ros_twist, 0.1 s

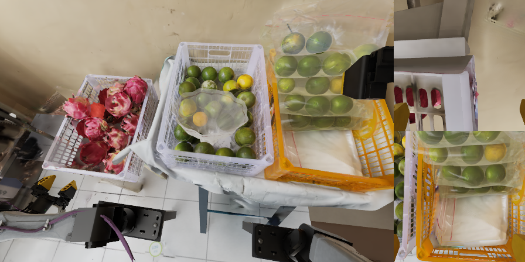R 277 -269 990, 47 2 -88, 3 -100 -1, 93. L 91 628 517, 93 -10 -34, 11 99 0, 92. Camera 58 -5 1238, 40 12 -91, 13 -99 -7

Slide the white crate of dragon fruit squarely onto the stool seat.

right_twist: {linear: {x: 0.000, y: 0.000, z: 0.000}, angular: {x: 0.00, y: 0.00, z: 0.00}}
right_gripper: {position: 0.093}
left_twist: {linear: {x: 0.025, y: -0.003, z: 0.067}, angular: {x: -0.05, y: -0.02, z: -0.05}}
left_gripper: {position: 0.093}
